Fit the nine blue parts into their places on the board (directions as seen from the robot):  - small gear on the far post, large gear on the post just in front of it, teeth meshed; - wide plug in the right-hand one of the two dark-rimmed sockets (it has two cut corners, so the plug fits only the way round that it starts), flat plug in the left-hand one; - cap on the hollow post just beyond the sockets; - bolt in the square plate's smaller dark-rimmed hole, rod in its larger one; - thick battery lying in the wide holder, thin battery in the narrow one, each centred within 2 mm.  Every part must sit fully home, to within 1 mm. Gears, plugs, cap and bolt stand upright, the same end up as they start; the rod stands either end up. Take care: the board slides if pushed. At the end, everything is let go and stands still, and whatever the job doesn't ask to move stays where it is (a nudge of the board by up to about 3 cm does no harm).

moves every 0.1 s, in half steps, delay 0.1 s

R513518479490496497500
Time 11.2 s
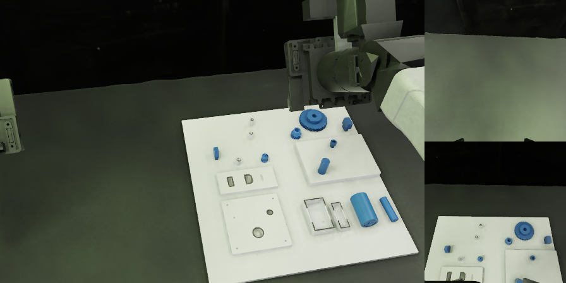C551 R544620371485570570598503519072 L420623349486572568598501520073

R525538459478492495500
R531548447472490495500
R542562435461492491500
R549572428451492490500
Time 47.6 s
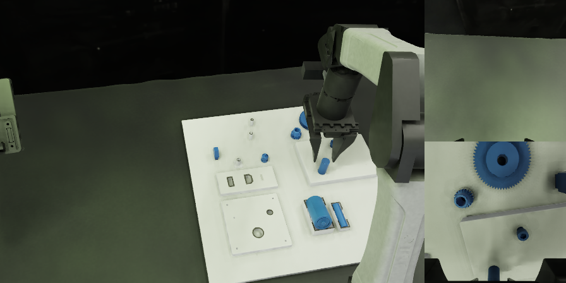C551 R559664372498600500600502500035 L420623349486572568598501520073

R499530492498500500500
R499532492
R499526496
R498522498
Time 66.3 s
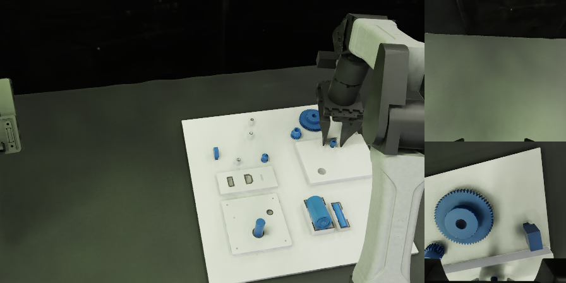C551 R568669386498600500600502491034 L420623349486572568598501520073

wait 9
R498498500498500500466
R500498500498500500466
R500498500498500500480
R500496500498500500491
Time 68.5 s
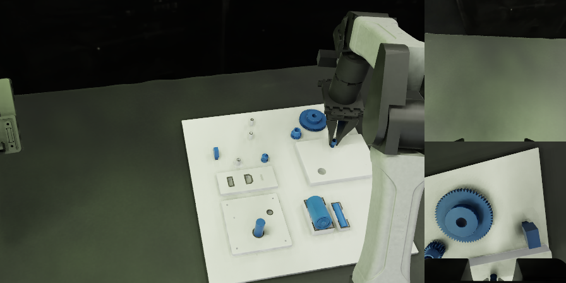C551 R568667386498600499600502491010 L420623349486572568598501520073

R467422522530486502491
R450434496532480502491
R435444472532474504491
R427462457530472506491
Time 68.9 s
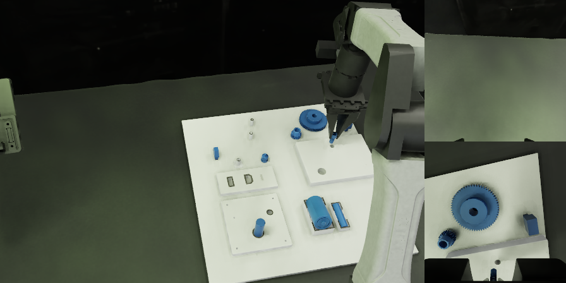C551 R564660383499600505600502498010 L420623349486572568598501520073

R429480459528472505491
R432490461529474508491
R434492466529474508491
R430490465531474508491
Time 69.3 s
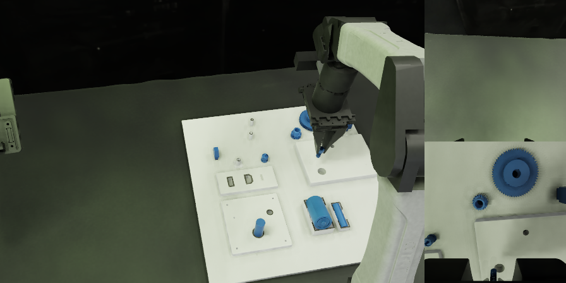C551 R556659373498600509600501509010 L420623349486572568598501520073

R428488465533474510491
R430490467533476510491
R430492465533476512491
R426494465533476512491
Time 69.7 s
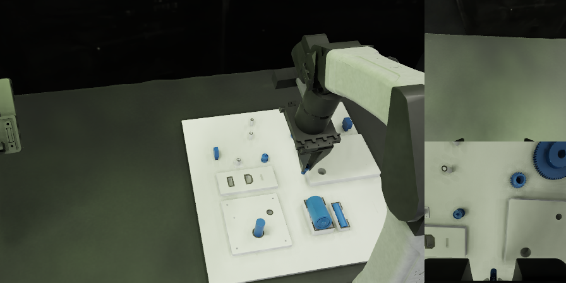C551 R546659362495598518597501523010 L420623349486572568598501520073

R431494469531478512491
R431498469529478512491
R437502474527482513491
R441506473523484513491
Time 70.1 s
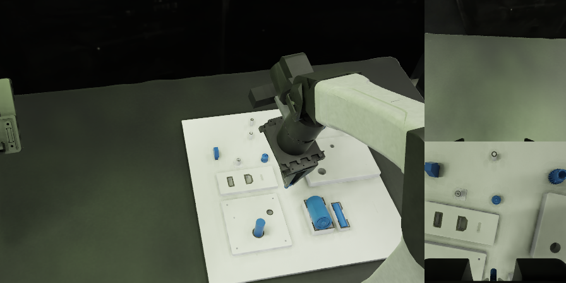C551 R537660354489596525593501537010 L420623349486572568598501520073

R450506478521488513491
R465500494519494510491
R476504497513498510491
R484510498509500507491
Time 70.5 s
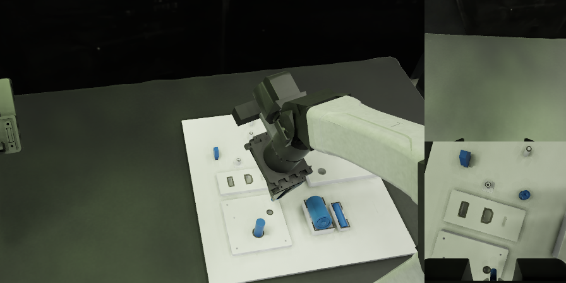C551 R532661350486595527590501543010 L420623349486572568598501520073

R489514493507500505491
R489516491505500505491
R489514493505500505491
R491514495505500505491
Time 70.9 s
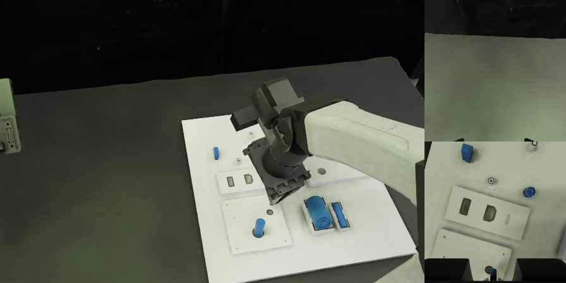C551 R532663348486596526590501544010 L420623349486572568598501520073

R491516493505500505491
R491516491505500505491
R491512495505500505491
R488506499507500505491
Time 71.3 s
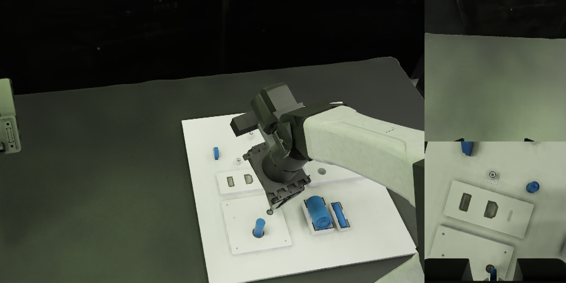C551 R532665347487596525590501544010 L420623349486572568598501520073

R488502502507500505491
R488502502507500505491
R490502503507502505491
R490502503507502505491
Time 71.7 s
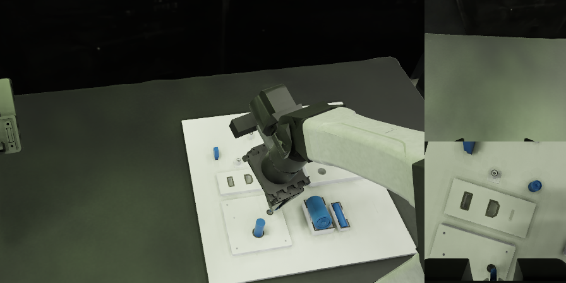C551 R532666346486596525590501544010 L420623349486572568598501520073

R492502503507502505491
R496498503505500505491
R497494506506500503491
R498494504
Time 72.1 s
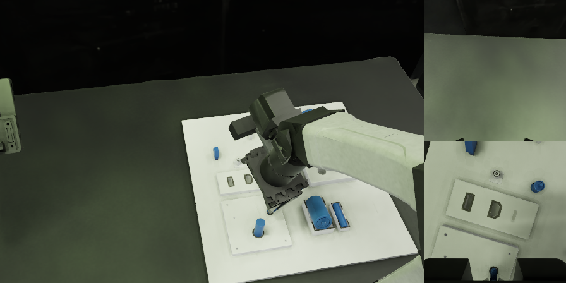C551 R531666347485595527590502544010 L420623349486572568598501520073

hold
hold
R500502496
R500502496
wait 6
R502506496
R504512497496496498491
R504514497
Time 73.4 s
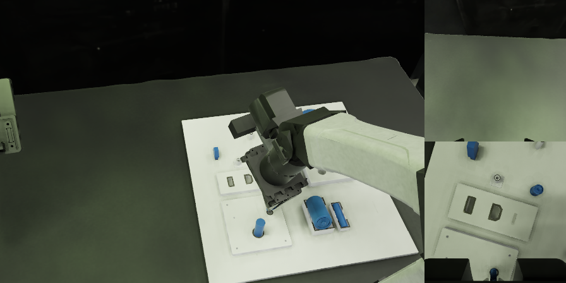C551 R531666347485595528590501544010 L420623349486572568598501520073

R502510500
R505512495496498498491
R507512489494498497491
R515514474489498495491
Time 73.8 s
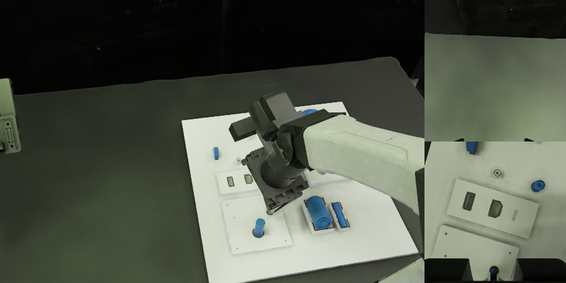C551 R531667346485595527590501544010 L420623349486572568598501520073

R521516458481498492491
R524516451473498487491
R529514441464498483491
R524512453458498481491
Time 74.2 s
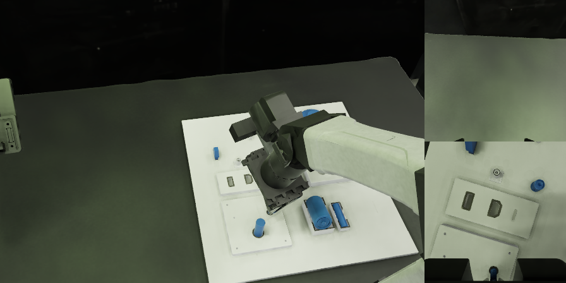C551 R532667346485595527590501544010 L420623349486572568598501520073

R516508468452496478491
R510508481454498478491
R505506489460498483491
R505504491471498488491
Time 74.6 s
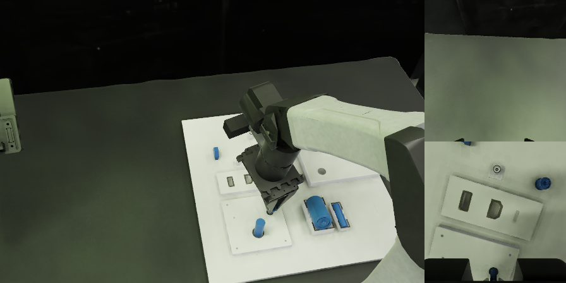C551 R531667346492599514590501544010 L420623349486572568598501520073

R502506498479498491491
R500506504485498494491
R497508510486498496491
R494506513490498497491
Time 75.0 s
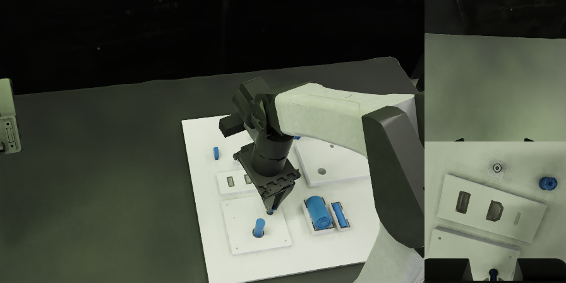C551 R531668347496600506590501544010 L420623349486572568598501520073

R494506513494498499491
R495508511494498499491
R497510510
R497514506494498499491
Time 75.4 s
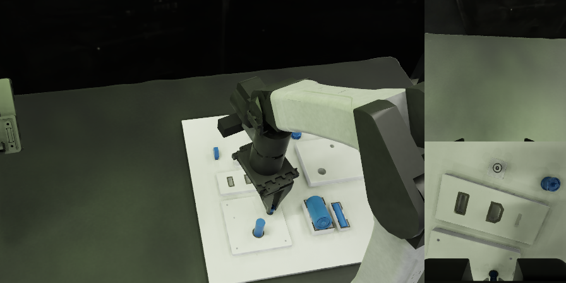C551 R531668347497600503590501544010 L420623349486572568598501520073

R500518502494498499491
R500518502492498499491
R500516502494498499491
R500516502494498499491
R500516502494498499491
R500516502494498499491
R500516502494498499491
R500514502494498499491
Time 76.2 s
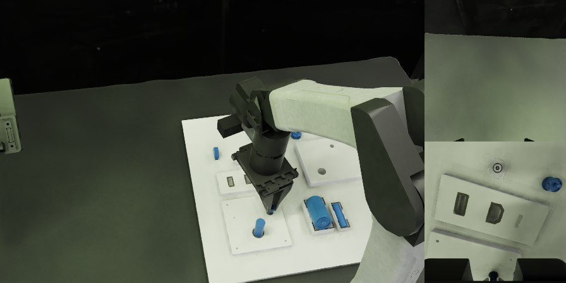C551 R531669347498600502590501544010 L420623349486572568598501520073

R500514502494498499491
R500512502
R500512502
R500512502
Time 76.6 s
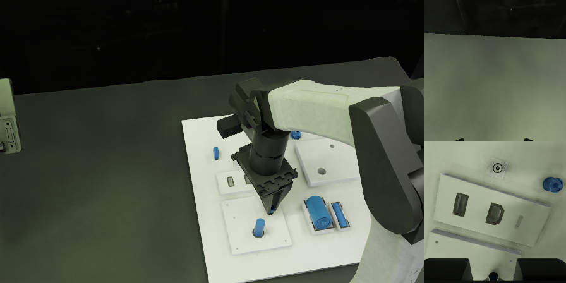C551 R531669347498600502590501544010 L420623349486572568598501520073

R500512502
R500504500498498500521
R500496498500500500521
R500488500500500500520
R500478500
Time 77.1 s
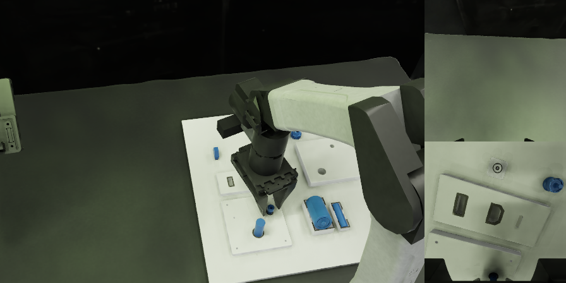C551 R531669347498600502590501544031 L420623349486572568598501520073

R503454488496504500500
R507430479492508497500
R487426506496514500500
R467430538502518502500
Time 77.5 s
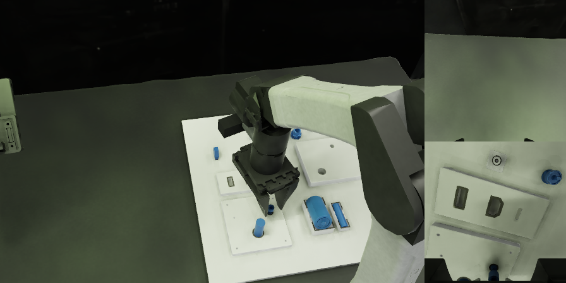C551 R531664346499600499591501542030 L420623349486572568598501520073

R457446553505518505500
R453474557498520502500
R453496551492522499500
R456504545490522499500
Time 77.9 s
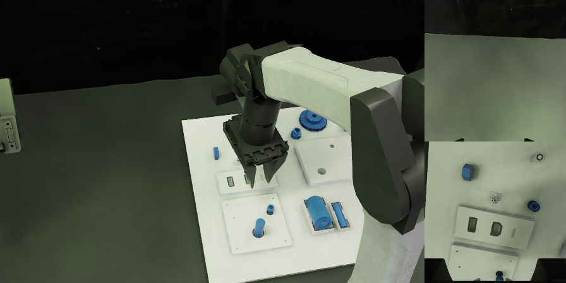C551 R524659357497600504594502533030 L420623349486572568598501520073

R454502549492522499500
R451498552492522501500
R453496553494520501500
R455498551494516501500
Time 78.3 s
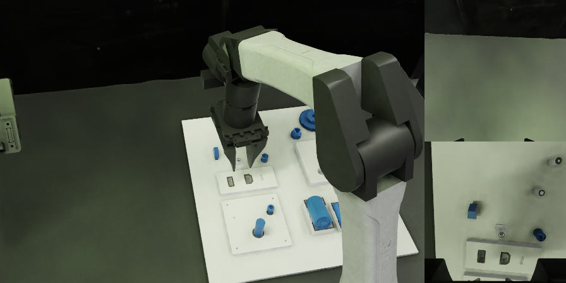C551 R516660369497600504597502524030 L420623349486572568598501520073

R461500541494514501500
R463500538494512501500
R472500527492508499500
R478500517494506499500
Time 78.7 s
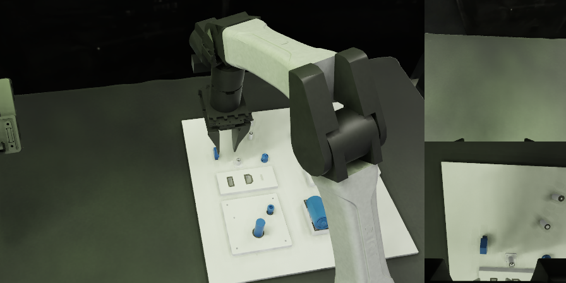C551 R510661377496600506598503519030 L420623349486572568598501520073

R482500512494504499500
R485500508496502501500
R487500508
R489500509
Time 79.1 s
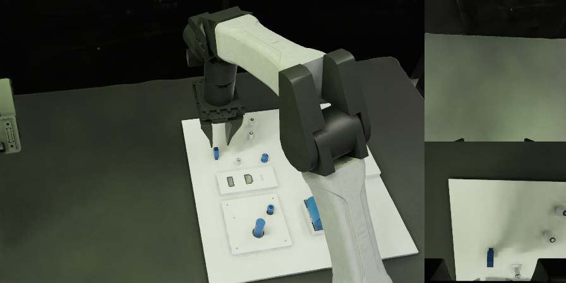C551 R507661380495600506598503518030 L420623349486572568598501520073

R487500508
R487500508496502501500
R489502505
R492502499
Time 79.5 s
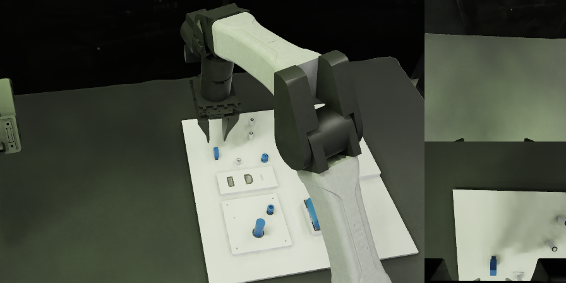C551 R506661383495600508598504518030 L420623349486572568598501520073

R494502497
R495500493
R497500492
R497500492
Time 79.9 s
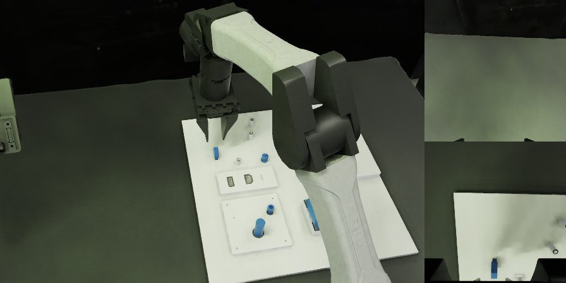C551 R505662384495600507598504517030 L420623349486572568598501520073

R497500492
R497500494
R497500496
R497500496
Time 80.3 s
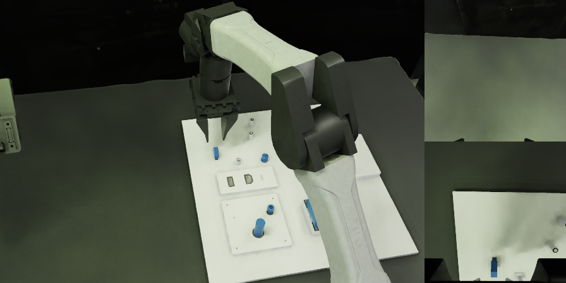C551 R505662384496600506599503517030 L420623349486572568598501520073

R496500498
hold
hold
hold
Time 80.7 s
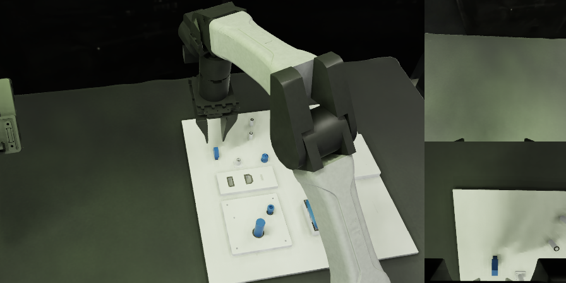C551 R505662383496600505599503517030 L420623349486572568598501520073

R500508500
R500516498498498500500
R500524496496498498500
R502532496494498497500
R502530496
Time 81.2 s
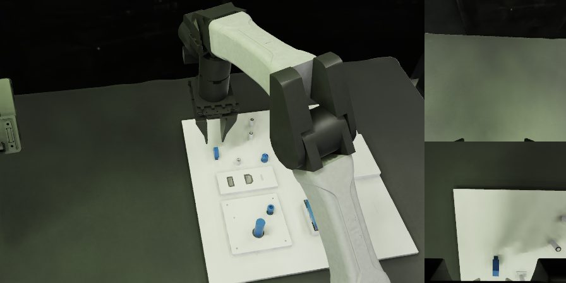C551 R505663383496600503599503517030 L420623349486572568598501520073

R502526496496500498500
R502522496496500498500
R502520498
R502524496
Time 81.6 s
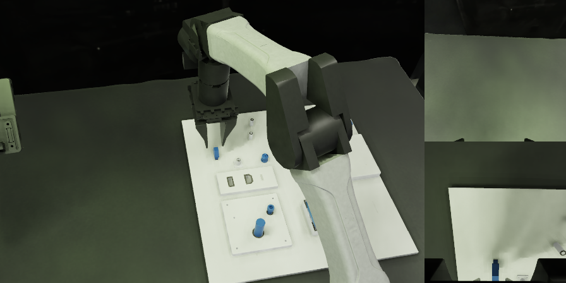C551 R505665382497600501599503517030 L420623349486572568598501520073

R502524496496500498500
R502522498
R502522496
R502520498
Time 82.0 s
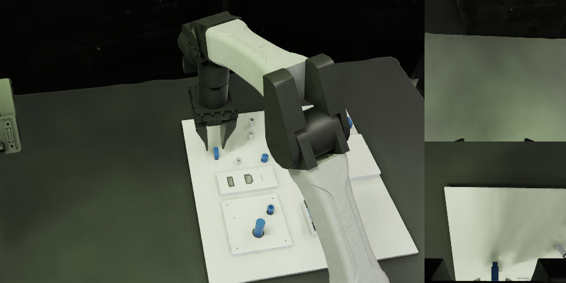C551 R505667382498600500599502517030 L420623349486572568598501520073

R502514498
R502514498
R502514498
R502514498
R500510502
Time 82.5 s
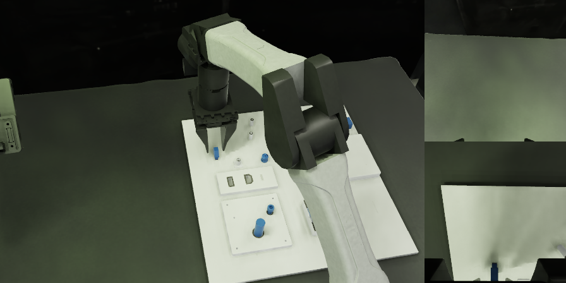C551 R506668381498600499599502517030 L420623349486572568598501520073

R497506506
R497502508
R497502506
hold
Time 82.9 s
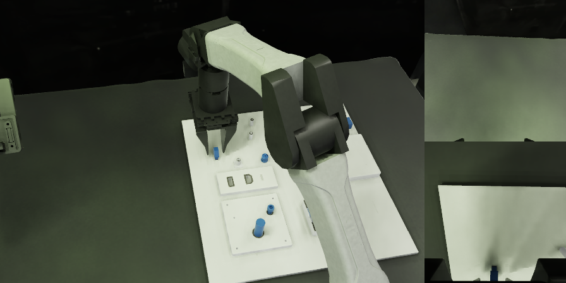C551 R506669381498600499599502517030 L420623349486572568598501520073

hold
hold
hold
R502498500498498498470
